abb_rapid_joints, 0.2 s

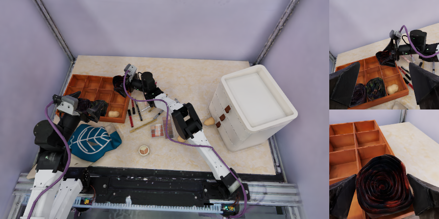R joints 38 167 138 29 -33 -1, 523 224 67, 32 95 -1, 95 -32 -1, 90. L joints 1 27 27 8 21 6, 274 259 292, 94 -33 11, -31 -94 -15, 89. Camera -107 -40 894, 50 1 -87, 4 -100 1
T_ROB_R: MoveAbsJ [38.4,166.7,137.8,28.7,-32.9,-1.1], vmax, fine, tool0;
T_ROB_R: g_MoveTo 89.6;
T_ROB_L: MoveAbsJ [0.8,27.5,27.0,8.4,20.5,6.0], vmax, fine, tool0;
T_ROB_L: g_MoveTo 89.0;

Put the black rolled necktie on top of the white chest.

T_ROB_R: MoveAbsJ [38.3,166.4,137.7,29.2,-32.9,-1.2], vmax, fine, tool0;
T_ROB_R: g_MoveTo 89.5;
